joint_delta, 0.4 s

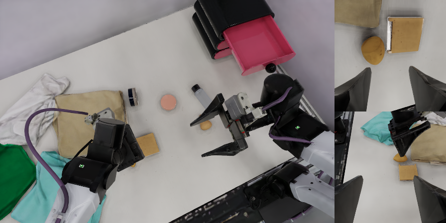R joints 6 57 31 5 -75 -19, 211 -119 210, 13 99 -9, 99 -13 -3, 77. L joints -39 95 68 -37 -2 -38, 276 61 86, 34 -25 -91, -4 -97 25, 54. Camera 145 7 751, 29 -14 -95, -44 -90 0

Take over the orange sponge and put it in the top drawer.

R500500500500500500501 L477561542437379525501
